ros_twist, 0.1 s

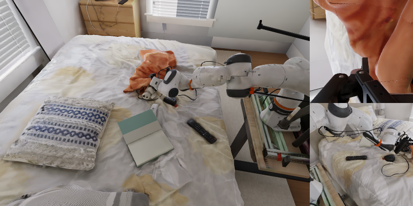R 827 -237 77, 57 -72 -38, -24 30 -92, 51. Camera 604 788 962, 12 -66 -74, -98 -18 0

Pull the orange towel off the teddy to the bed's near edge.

twist: {linear: {x: 0.013, y: -0.005, z: -0.002}, angular: {x: 0.00, y: 0.00, z: 0.00}}
gripper: {position: 0.047}
